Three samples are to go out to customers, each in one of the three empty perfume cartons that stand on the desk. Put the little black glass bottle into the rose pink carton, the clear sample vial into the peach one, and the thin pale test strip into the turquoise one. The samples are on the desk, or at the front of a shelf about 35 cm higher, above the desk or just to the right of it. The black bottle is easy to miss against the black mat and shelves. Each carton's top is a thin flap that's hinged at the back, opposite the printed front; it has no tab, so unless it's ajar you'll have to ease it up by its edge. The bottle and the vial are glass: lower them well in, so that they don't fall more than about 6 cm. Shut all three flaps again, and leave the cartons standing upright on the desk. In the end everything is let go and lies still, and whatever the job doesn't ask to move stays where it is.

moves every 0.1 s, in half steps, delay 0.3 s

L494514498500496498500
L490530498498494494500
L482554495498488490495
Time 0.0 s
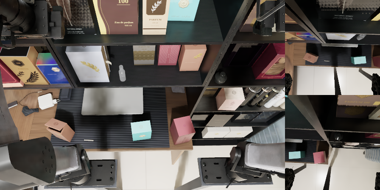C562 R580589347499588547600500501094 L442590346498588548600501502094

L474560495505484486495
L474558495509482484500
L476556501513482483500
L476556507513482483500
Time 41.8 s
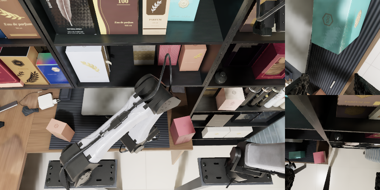C562 R580589347499588547600500501094 L489733328487587548523550416053

L527482525514508503500
L527486525514504499500
L523490521514502499500
L519492519512502499500
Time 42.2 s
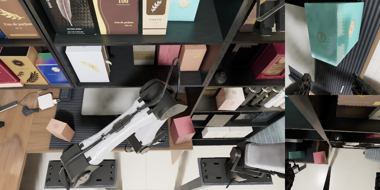C562 R580589347499588547600500501094 L495734329488586550509551415050

L515494517512500499500
L515494517512500497500
L519496517514500497500
L517492517514500497500
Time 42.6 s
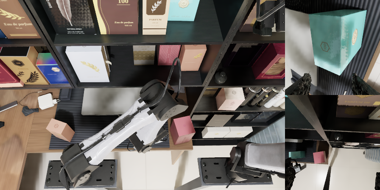C562 R580589347499588547600500501094 L498735331490585552508553415050

L513488515512500497500
L511484513512500499500
L509484512510498498500
L508484510510498500500
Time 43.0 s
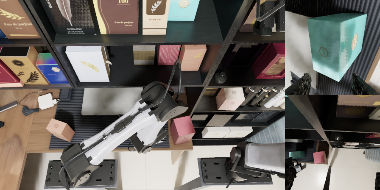C562 R580589347499588547600500501094 L499737331491584553509554416050

L508484510510498500500
L508486510508500500500
L508488508506498498500
L508490508
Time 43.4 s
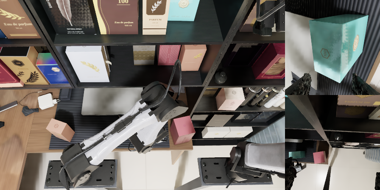C562 R580589347499588547600500501094 L499736332491584554509555417050

L508492506
L508492504
L508492504
L508494504
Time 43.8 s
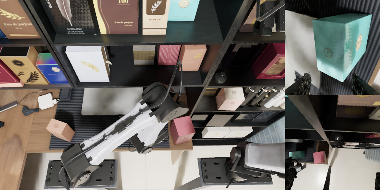C562 R580589347499588547600500501094 L499736332490582556508557418050

L510494504
L510494504
L506496502
hold
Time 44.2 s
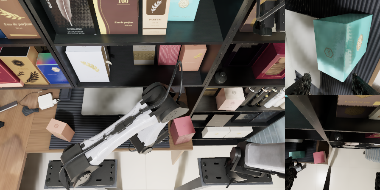C562 R580589347499588547600500501094 L499736332490582556508557418050

hold
hold
hold
L498508500
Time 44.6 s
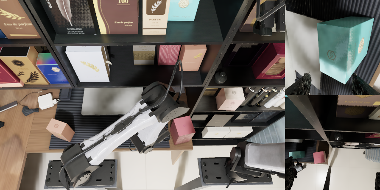C562 R580589347499588547600500501094 L500735333491582557510558419050

L498514502
L498532504
L498550506
L488562503
L472568495496502508500
L466550496494502510500
L468532504494502508500
L469518513496502506500
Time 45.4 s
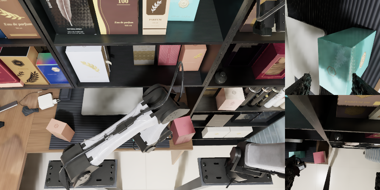C562 R580589347499588547600500501094 L504739336494581559512559420050

L473514515496502506500
L477514513494504506500
L482512509494504504500
L484510507496502504500
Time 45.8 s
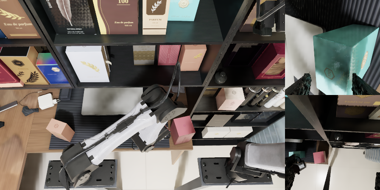C562 R580589347499588547600500501094 L502741338493580559511559420050

L486506507
L488506503
L488506503
L488504503
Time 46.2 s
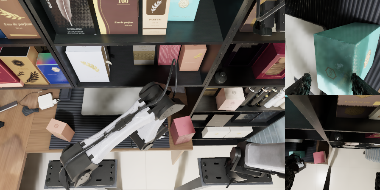C562 R580589347499588547600500501094 L501742339493581558510558419050

L488504503
L488502503
L488502503
L490502502
L492500502
L494498502
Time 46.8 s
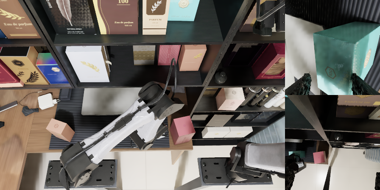C562 R580589347499588547600500501094 L501742339492581558509558419050

L496498502
hold
L500496502
L500496502
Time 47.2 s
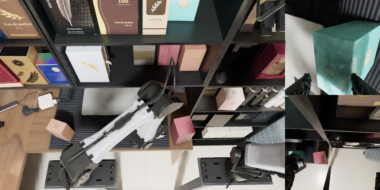C562 R580589347499588547600500501094 L500742339492582557509558419050

L500494502
L500494500
L500494500
L500494500
L500494500
L500494500
L500494500
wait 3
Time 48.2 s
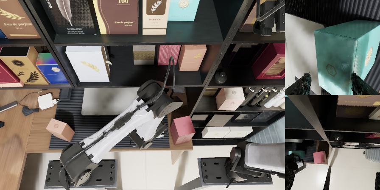C562 R580589347499588547600500501094 L500741340492582557509558419050

L500498500
hold
L500496500
hold
L500496500
hold
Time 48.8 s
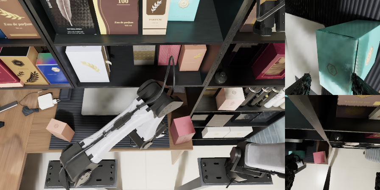C562 R580589347499588547600500501094 L500740340492582557509558419050

hold
L502498500
hold
L500498500
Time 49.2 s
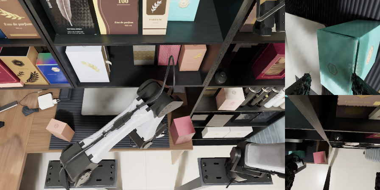C562 R580589347499588547600500501094 L500740340492582557509558419050

L500496500
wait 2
L500498500
hold
L502496492
L503494482
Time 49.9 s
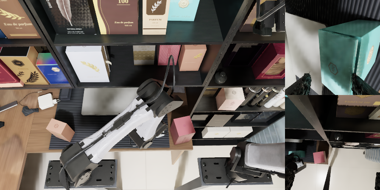C562 R580589347499588547600500501094 L500739340492582557509558419050

L503494470
L502496464
L502500466
L499508476
L495514482
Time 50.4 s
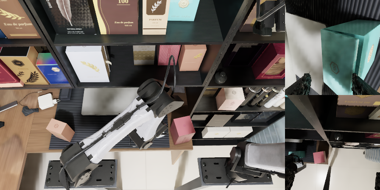C562 R580589347499588547600500501094 L500738339492582557509558419050

L493520484
L493522484
L487524487
L486526493
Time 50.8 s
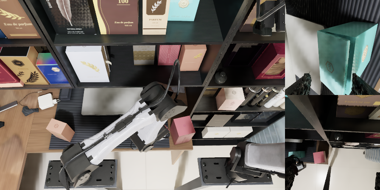C562 R580589347499588547600500501094 L502738336493581558510558419050

L484526495496500506500
L482526491496500506500
L479528487494500508500
L477528485494500508500
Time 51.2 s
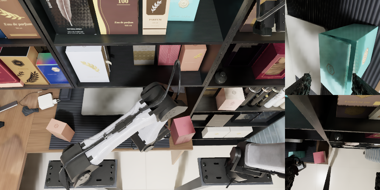C562 R580589347499588547600500501094 L503738337494581559511559420050

L477528485494500508500
L477528483494500508500
L477528483494500508500
L477524483494500508500
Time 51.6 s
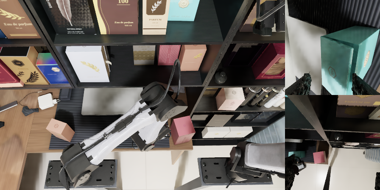C562 R580589347499588547600500501094 L503738338494580559511559420050

L481516485496500506500
L488508491
L496504496
hold
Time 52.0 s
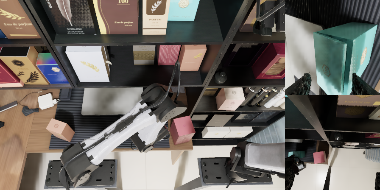C562 R580589347499588547600500501094 L501740336493581558510558419050

hold
L498502502
L498500504
L495500512
L495500518
L497498524
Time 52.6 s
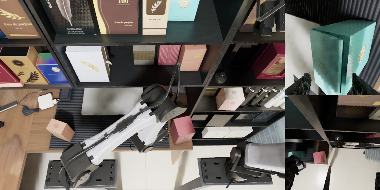C562 R580589347499588547600500501094 L501741336492581558509558419050

L499496526
L503482526
L507470528
L510454539500504494500
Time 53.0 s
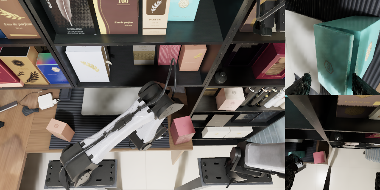C562 R580589347499588547600500501094 L498741338490581557510558419050

L517440553502504492500
L519438563504504492500
L519448561504504494500
L518460551502506494500
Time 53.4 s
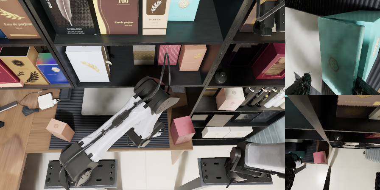C562 R580589347499588547600500501094 L496740341489583555509556418050

L516468539502506496500
L518472533502506496500
L522472537504504494500
L524472541504504492500
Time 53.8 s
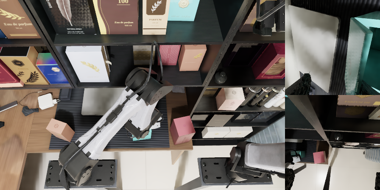C562 R580589347499588547600500501094 L495735348489582555509556418050

L528472545506502490500
L528470549506502490500
L530470545508502490500
L532470542508504490500
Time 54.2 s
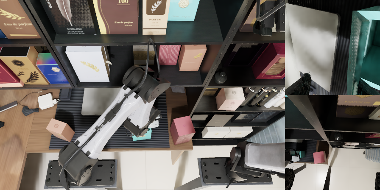C562 R580589347499588547600500501094 L493736349488583554508555417050

L532468536508504490500
L532468534508502490500
L532468534508502490500
L532468534509502488500
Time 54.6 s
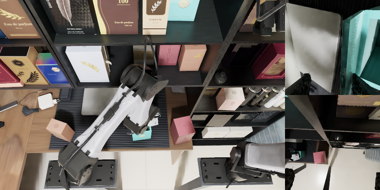C562 R580589347499588547600500501094 L493736351488584554507555416050

L529472531508502490500
L521480523506500492500
L511490513504500494500
L504498502
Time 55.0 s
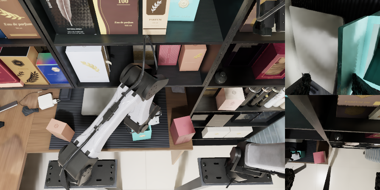C562 R580589347499588547600500501094 L495734353490583555507555417050

hold
hold
hold
hold
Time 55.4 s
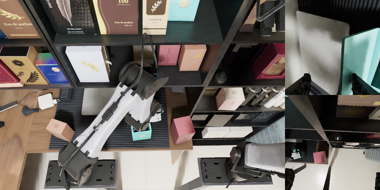C562 R580589347499588547600500501094 L497732355492582556508557418050

hold
L496502496
L496504496
L496504496
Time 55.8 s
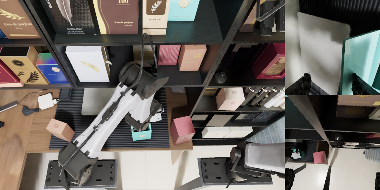C562 R580589347499588547600500501094 L498732356493582557509557419050

L494504494
L496504494
L497490476
L500476460
L503468442500496500500
L513462439504492496500
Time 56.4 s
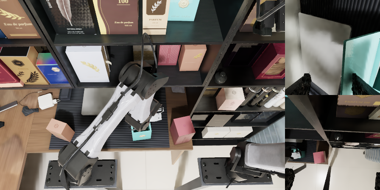C562 R580589347499588547600500501094 L498732356493582557509558419050

L510474456513478487500
L493488472519464481500
L479500485521452475500
L471510485521448475500
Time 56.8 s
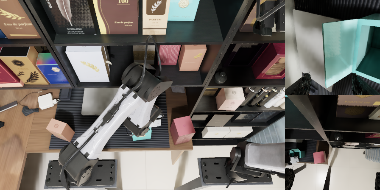C562 R580589347499588547600500501094 L497729347493583555509555417050

L461522472519448477500
L456526464517448477500
L454524466519448477495
L455520470519446477495
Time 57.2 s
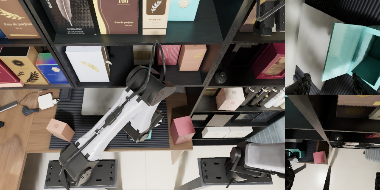C562 R580589347499588547600500501094 L496727345492579561532560427050

L455518470521446477500
L455518470521446477500
L455520470521446477500
L453520470521446477500
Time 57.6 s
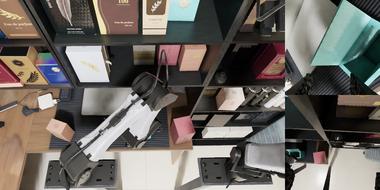C562 R580589347499588547600500501094 L492731341487576564556559441045

L455520474521446475500
L457520474523448475500
L457520476523448477500
L459520474523448477500
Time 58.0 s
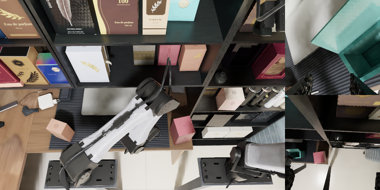C562 R580589347499588547600500501094 L487733337481573565575554461045

L455518474521448479495
L449520470519448481495
L442522465517448485500
L440524461517448487500
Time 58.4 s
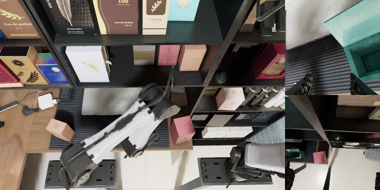C562 R580589347499588547600500501094 L484736335477571567589542486044

L438524459517448487500
L436522459517448489500
L434520459517448489500
L434518459516448491500
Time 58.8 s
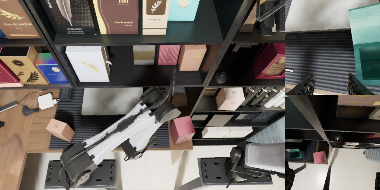C562 R580589347499588547600500501094 L481738332472570566595527512041

L432518459516450491495
L432518459514450491495
L430518457514450493500
L430518457514450493500
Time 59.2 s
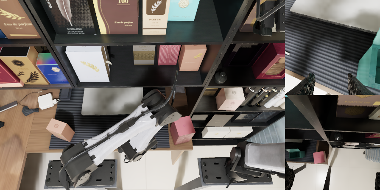C562 R580589347499588547600500501094 L477742329466570563592511538039

L430518459512450493500
L424520460510450494500
L417524468504450496500
L411528476498448498500
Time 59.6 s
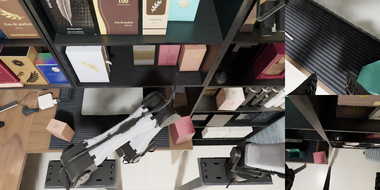C562 R580589347499588547600500501094 L473744326460570559580496559036

L401532487490448502500
L404538493484450501500
L406542499480454503500
L412544500476458503500
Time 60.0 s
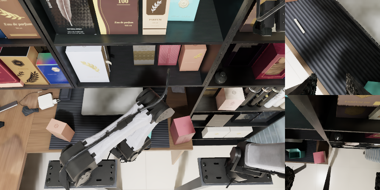C562 R580589347499588547600500501094 L465748325453572551561485578036

L414544496472462503500
L414544488466462502500
L419546474462466502500
L430544465462474502500
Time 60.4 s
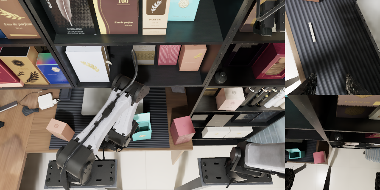C562 R580589347499588547600500501094 L453753332445576534533482593036

L444538451462482502500
L459540438462490504500
L469540432464496506500
L475538431468500506500
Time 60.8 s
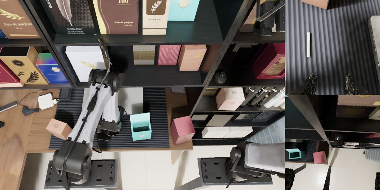C562 R580589347499588547600500501094 L442758340443580519510484598036

L477534437470502507500
L479528441472500507500
L481528447474502507500
L483526445476502505500
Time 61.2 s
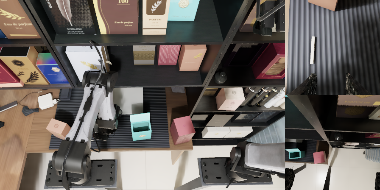C562 R580589347499588547600500501094 L438762339443582512506489599036

L483528443476502505500
L483526441476502505500
L487520445478502507500
L491514447478502507500
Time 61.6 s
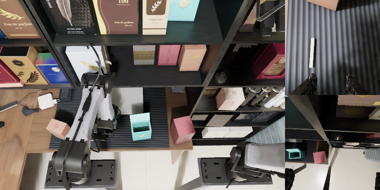C562 R580589347499588547600500501094 L437765339443582511505491599036

L490512449480502507500
L491512447478502507500
L491512447478502507500
L492510450480502507500
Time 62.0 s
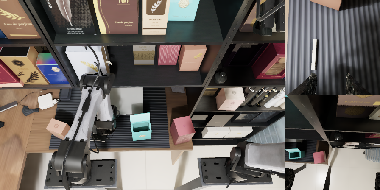C562 R580589347499588547600500501094 L436766339444582510505491600036

L492504462484502505500
L493498478490502506500
L496496492496502504500
L498496500
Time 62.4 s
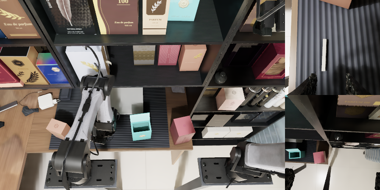C562 R580589347499588547600500501094 L436768334443582505505498600036

hold
L500498504
hold
hold
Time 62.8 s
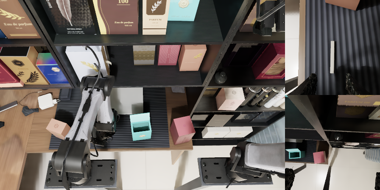C562 R580589347499588547600500501094 L435768332442581503506501600036

L500500504
L500500504
L502500504
L502500506
L502500506
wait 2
L500502502
L500504502
L498510502
L498516502
L498518498
L496518492
L495520488
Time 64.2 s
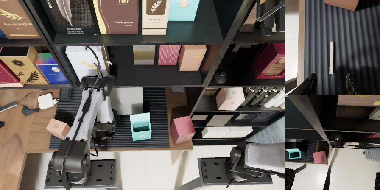C562 R580589347499588547600500501094 L435768333441581503506501600036

L494520490498502500500
L492520492
L490520490
L490518494
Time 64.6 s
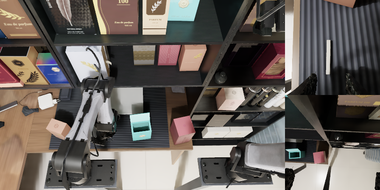C562 R580589347499588547600500501094 L435770333441581504507500600036

L490520496
L490520498
L488518497
L488518495
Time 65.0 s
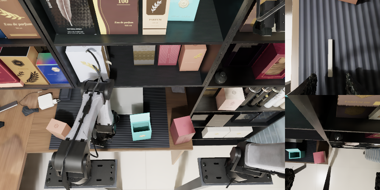C562 R580589347499588547600500501094 L434773332441581504508501600036

L490520496
L492516496
L494516496
L496516496
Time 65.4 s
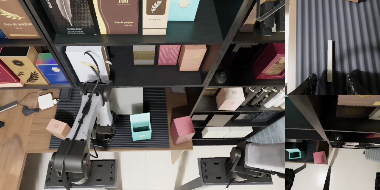C562 R580589347499588547600500501094 L433775333441581504508501600036

L496516496
L500500500500500500500
L500500500500500500500
hold
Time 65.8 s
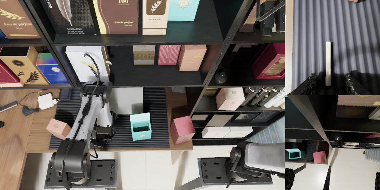C562 R580589347499588547600500501094 L433776333440580504508501600036

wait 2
L500500498
L500500498500500500495
L500500498500500500495
L500500500500500500492
L500500500500500500492
L500500500500500500492
